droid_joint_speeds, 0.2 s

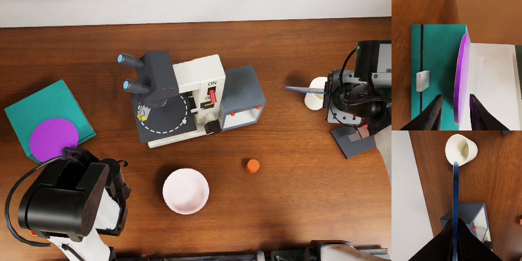R joints -2 80 80 -59 1 93, 348 -267 262, 54 -3 -84, -84 9 -54, 4. L joints -8 107 7 83 -57 -104, 287 346 90, 64 74 -19, 12 15 98, 31. Camera 24 44 888, 37 -3 -93, -4 -100 1

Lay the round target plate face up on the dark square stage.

[0.00, 0.00, 0.00, 0.00, 0.00, 0.00, 1.00, 0.00, -0.03, -0.01, -0.02, 0.00, 0.00, 0.68]
